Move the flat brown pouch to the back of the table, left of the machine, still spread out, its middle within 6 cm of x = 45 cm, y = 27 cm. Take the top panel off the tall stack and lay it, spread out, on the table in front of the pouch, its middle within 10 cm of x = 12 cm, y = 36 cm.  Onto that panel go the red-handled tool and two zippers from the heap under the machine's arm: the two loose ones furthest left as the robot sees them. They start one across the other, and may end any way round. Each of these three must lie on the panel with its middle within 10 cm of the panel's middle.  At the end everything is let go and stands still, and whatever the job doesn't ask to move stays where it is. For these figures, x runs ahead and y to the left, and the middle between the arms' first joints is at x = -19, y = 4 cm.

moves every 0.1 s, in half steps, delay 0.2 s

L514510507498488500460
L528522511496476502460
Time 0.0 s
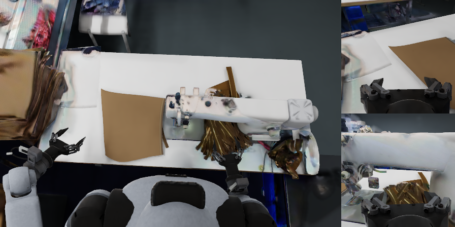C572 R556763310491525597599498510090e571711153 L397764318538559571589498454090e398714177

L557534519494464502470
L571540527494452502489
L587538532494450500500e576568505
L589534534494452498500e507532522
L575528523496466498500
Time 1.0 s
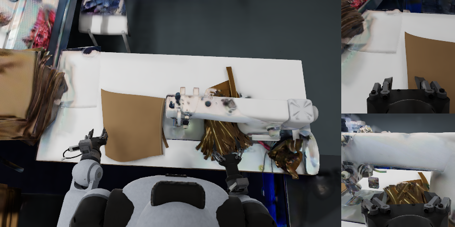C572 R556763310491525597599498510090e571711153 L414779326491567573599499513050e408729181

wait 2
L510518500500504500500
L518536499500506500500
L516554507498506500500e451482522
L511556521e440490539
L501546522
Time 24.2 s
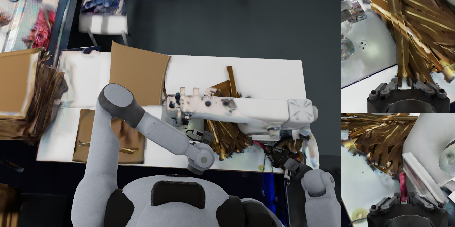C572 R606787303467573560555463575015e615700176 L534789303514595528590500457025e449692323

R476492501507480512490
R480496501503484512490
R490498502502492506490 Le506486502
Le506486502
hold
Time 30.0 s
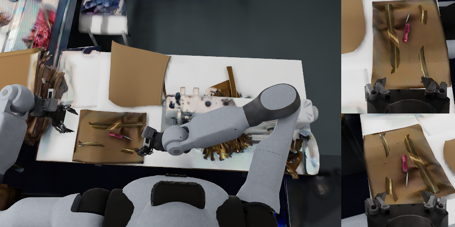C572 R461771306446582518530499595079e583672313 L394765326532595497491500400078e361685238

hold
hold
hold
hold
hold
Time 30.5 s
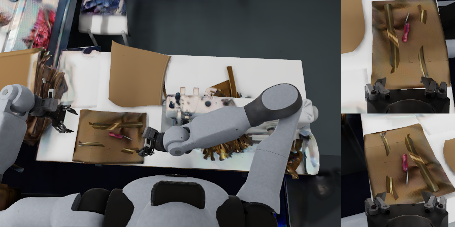C572 R462771306446582518530499595079e583671313 L394765326531595497491499400078e360684239

hold
hold
hold
hold
hold
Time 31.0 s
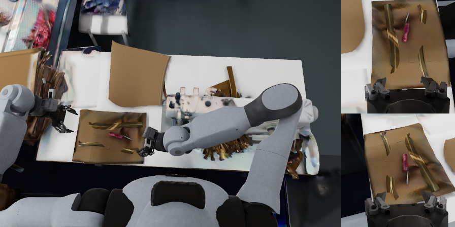C572 R462771305446582517530499595079e583671313 L394765326531595497491499400078e360684239

hold
hold
hold
hold
hold
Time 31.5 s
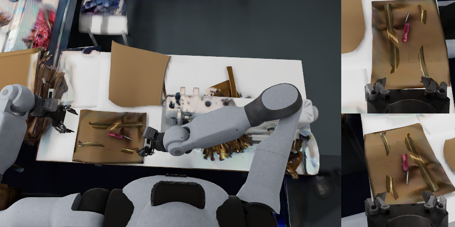C572 R462771306446582517530499595079e583671313 L394765326531595497491499400078e360684239

hold
hold
hold
hold
hold
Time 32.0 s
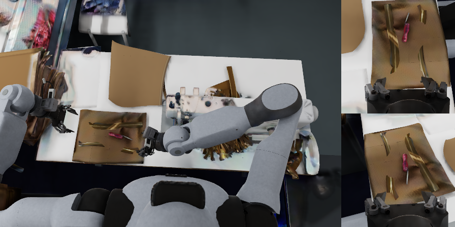C572 R462771306446582517530499595079e583671313 L394765326531595497491499400078e360684239

done
